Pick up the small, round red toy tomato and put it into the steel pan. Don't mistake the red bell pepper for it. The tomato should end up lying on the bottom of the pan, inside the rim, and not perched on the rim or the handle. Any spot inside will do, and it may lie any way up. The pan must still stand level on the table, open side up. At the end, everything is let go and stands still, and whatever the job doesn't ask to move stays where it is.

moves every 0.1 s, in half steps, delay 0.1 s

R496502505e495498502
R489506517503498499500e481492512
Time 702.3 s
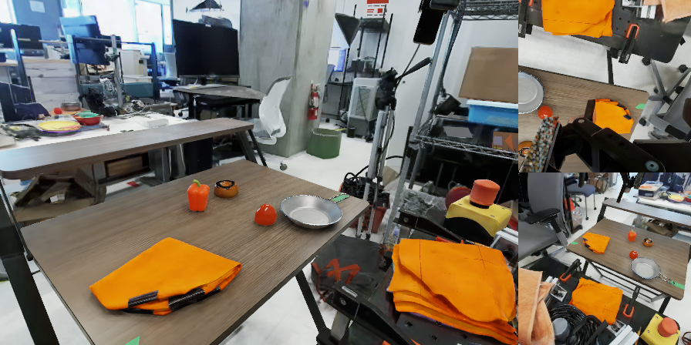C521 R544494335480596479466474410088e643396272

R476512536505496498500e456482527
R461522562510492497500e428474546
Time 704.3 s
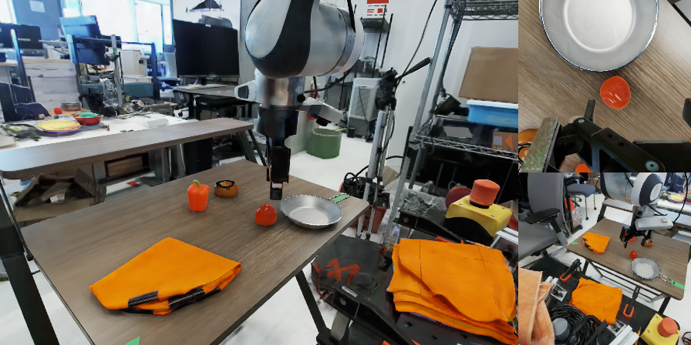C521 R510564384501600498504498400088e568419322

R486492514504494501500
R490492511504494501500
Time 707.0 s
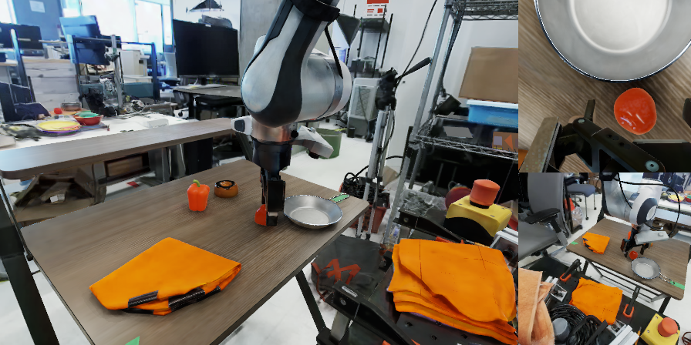C521 R510580387501600500508500400088e562430329

R496500501
hold
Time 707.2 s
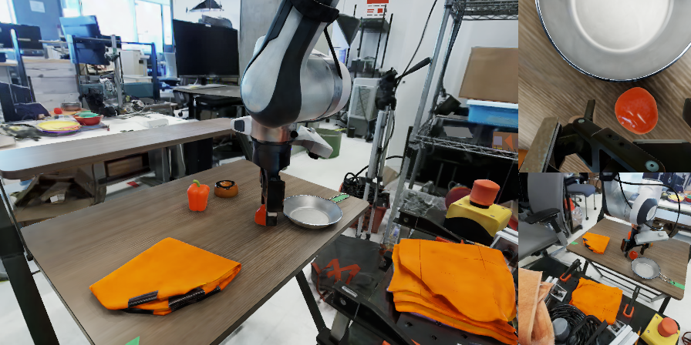C521 R509580388501600501508501400088e562430329

hold
hold
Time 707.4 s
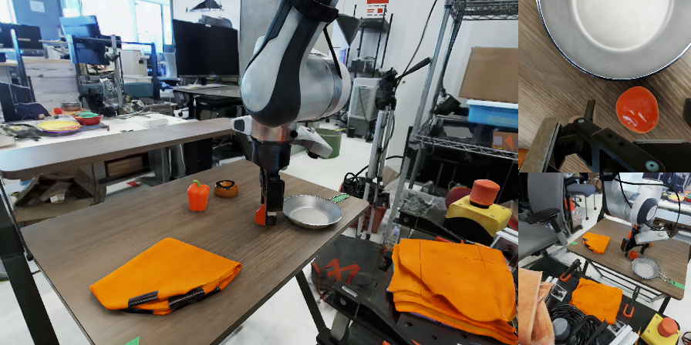C521 R509580388501600500508500400088e562430329

hold
hold
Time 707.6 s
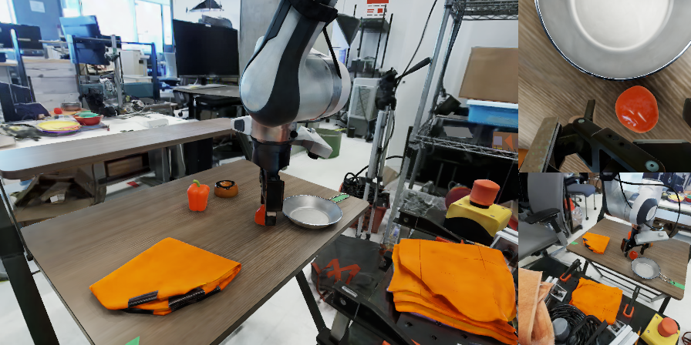C521 R509580387500600500507500400088e562430329

hold
hold
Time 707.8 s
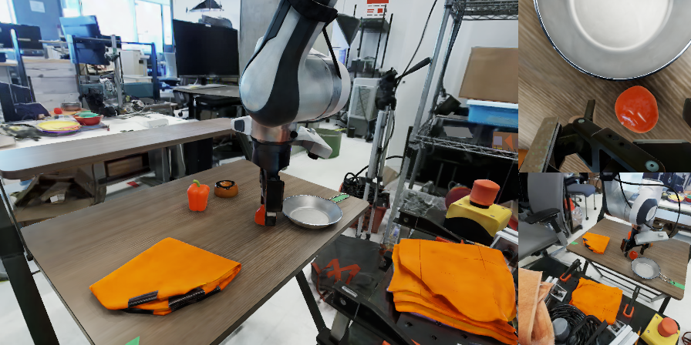C521 R509580387500600500507500400088e562430329

R500500500500500500460
R500500500500500500460
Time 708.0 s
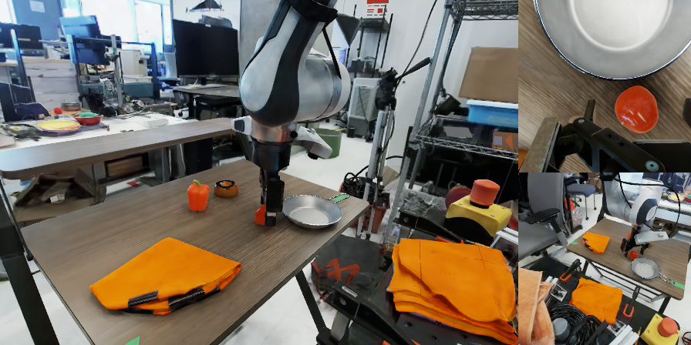C521 R509580387500600500507500400085e562430329

R500500500500500500460
R500500500500500500460
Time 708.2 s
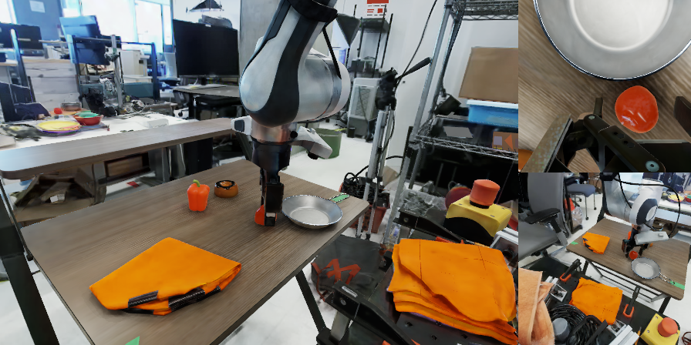C521 R509580387500600500507500400064e562430329

R500500500500500500460
R500500500500500500460
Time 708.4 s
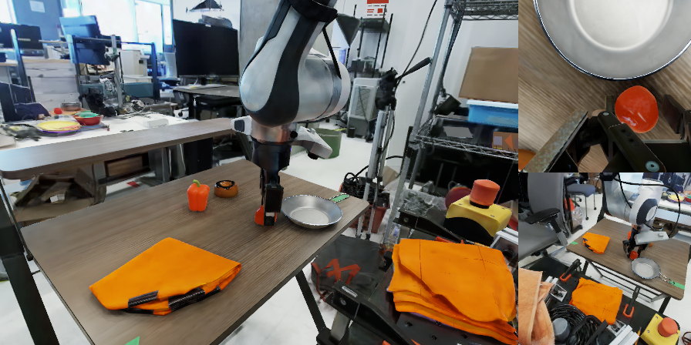C521 R509580387500600500507500400043e562430329

R500500500500500500460
R501502498500500500462
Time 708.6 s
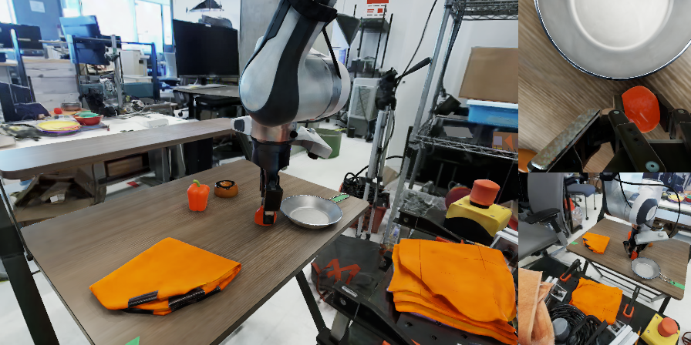C521 R509580387500600500507500400037e562430329

R501500498500500500462
R501500498500500500462
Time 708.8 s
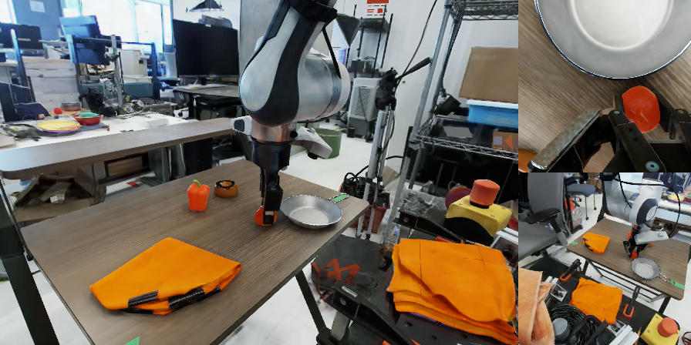C521 R509580387500600500507500400037e562430329

R501500498
R501500498
R501500498
R501500498
R504470499
R506440500
R530402506
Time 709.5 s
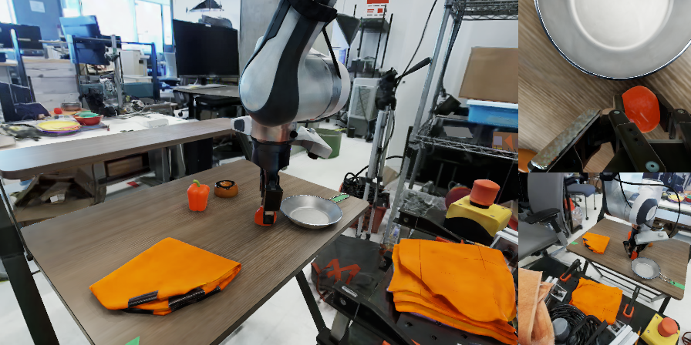C521 R508579388500600500507500400037e563430328

R554370509
R588384510
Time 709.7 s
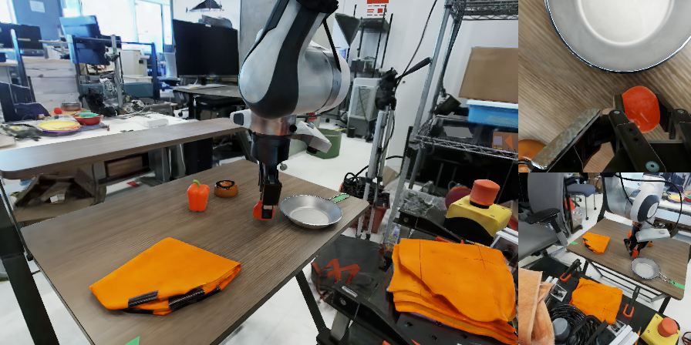C521 R509573390499600501507501400037e565426327

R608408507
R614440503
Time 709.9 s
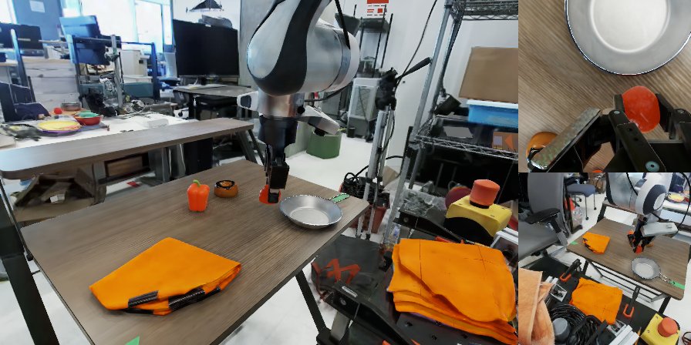C521 R514566392498600501507501400031e569421326

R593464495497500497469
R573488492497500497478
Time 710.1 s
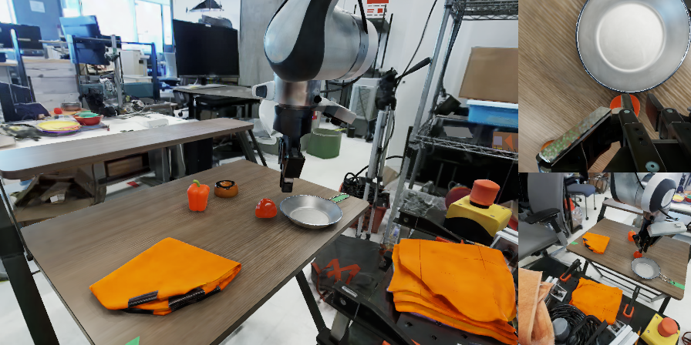C521 R521564393499600500507500400013e572418326

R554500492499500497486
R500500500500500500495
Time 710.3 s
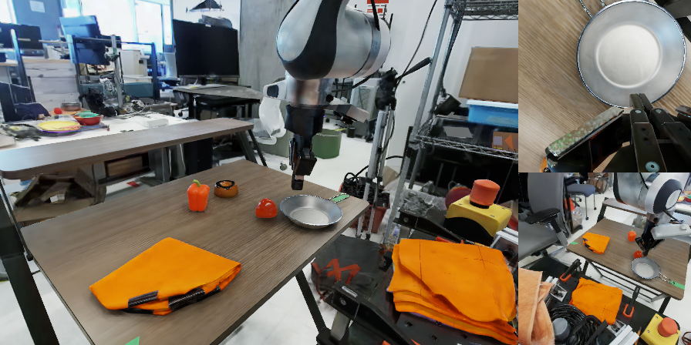C521 R525564393500600499507499400000e574417327

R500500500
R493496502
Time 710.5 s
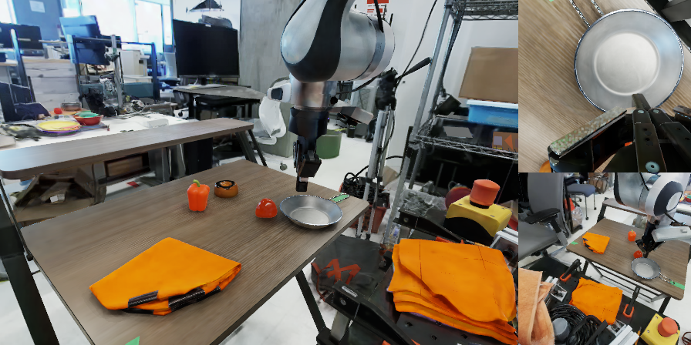C521 R526565393500600499507499400000e574417327

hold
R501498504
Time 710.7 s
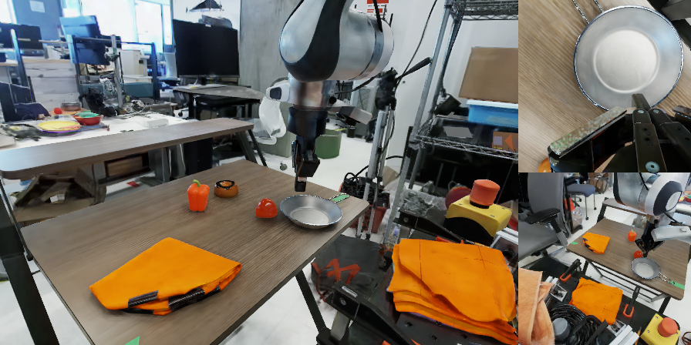C521 R525565392500600499507499400000e574417327

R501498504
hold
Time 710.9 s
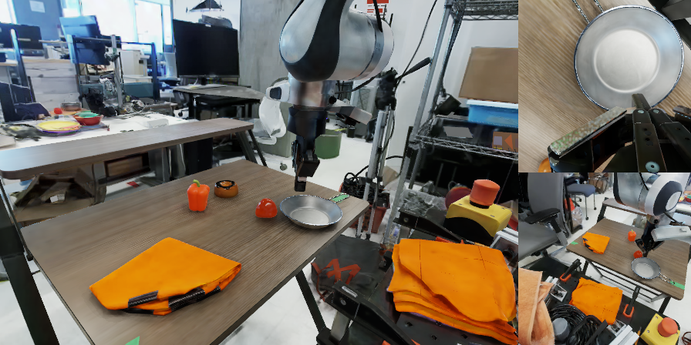C521 R525565393500600499507499400000e574417327

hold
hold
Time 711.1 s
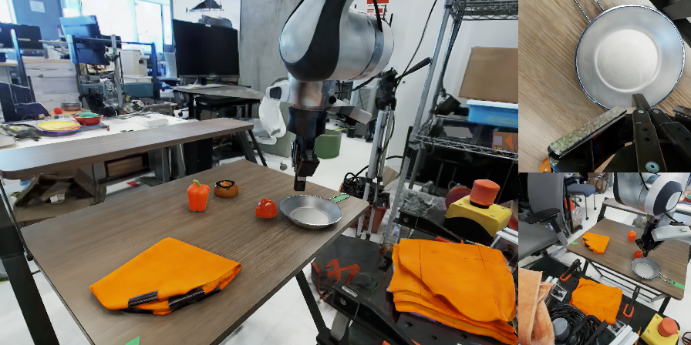C521 R525565393499600500507500400000e574417327

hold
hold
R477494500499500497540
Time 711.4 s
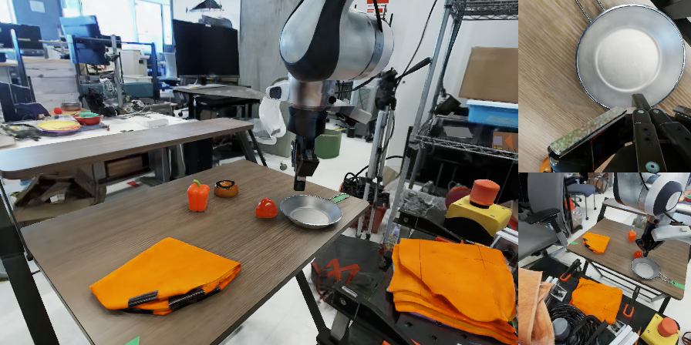C521 R525565393499600500507500400000e574417327

R455488501499500497540
R438486501499500497540
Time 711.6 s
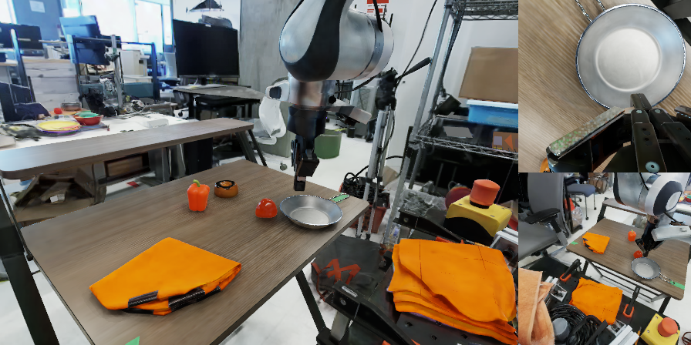C521 R524564393499600500507500400012e573417327

R448488498499502497540
R452496498497504497540
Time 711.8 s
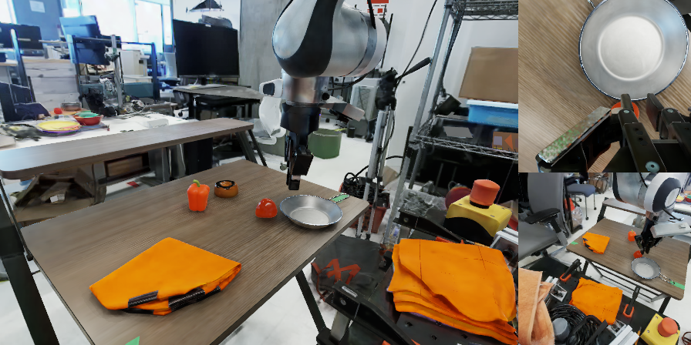C521 R519562393498600501508501400032e572417326

R460504498497504497540
R464506500498504495540
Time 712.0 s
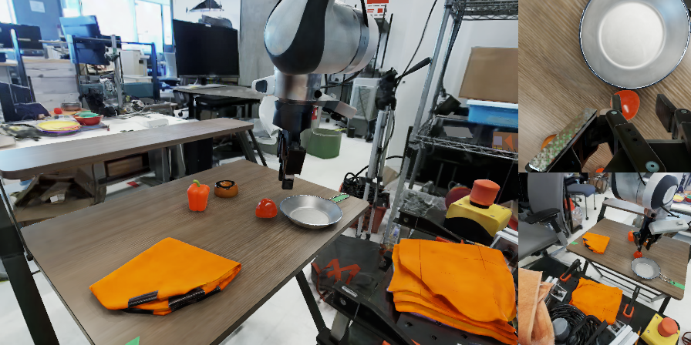C521 R516562393498600501508501400051e571418326

R467508499498504495537
R469506497496504494527
